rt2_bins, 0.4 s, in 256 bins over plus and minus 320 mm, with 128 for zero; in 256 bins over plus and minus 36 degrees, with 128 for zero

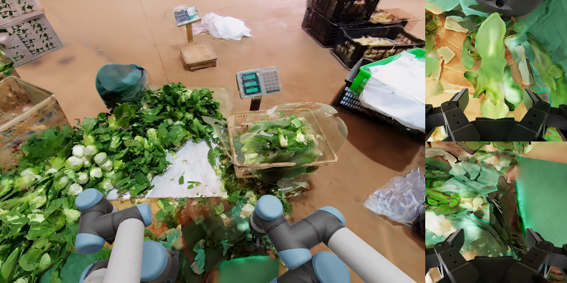R 126 -80 124, 0 0 -100, -99 12 0, 85. L 121 465 78, -8 -15 -99, -87 50 0, 76. Camera -110 67 987, 64 4 -77, 6 -100 -1

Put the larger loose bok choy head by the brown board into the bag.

0 128 128 128 128 128 128 0 128 127 121 128 128 130 26
